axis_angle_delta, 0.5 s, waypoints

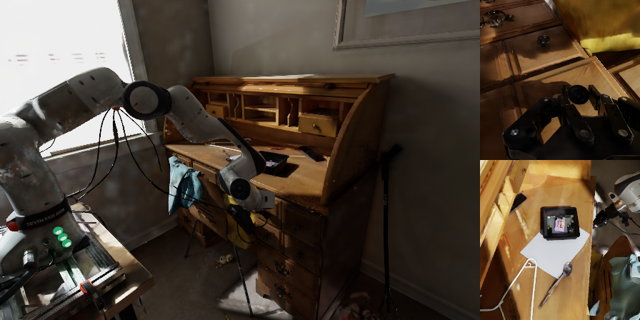R 669 -271 228, 65 24 -72, 9 91 39, 33. Camera -43 -804 847, 69 62 -38, 65 -76 -6

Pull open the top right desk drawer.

position: -15.5 1.5 0.3; rotation: 0.10 0.90 0.42 9.8; gripper: 0.0
